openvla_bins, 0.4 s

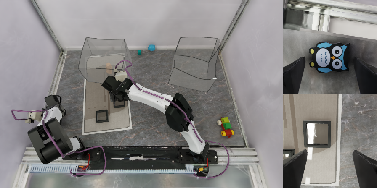R -101 14 977, -7 -11 99, 99 -11 6, 81. L -497 184 981, -68 46 57, -16 -85 50, 84. Camera 966, -1 -49 -87

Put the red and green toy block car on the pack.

163 135 120 125 129 127 246 128 128 128 128 128 128 253
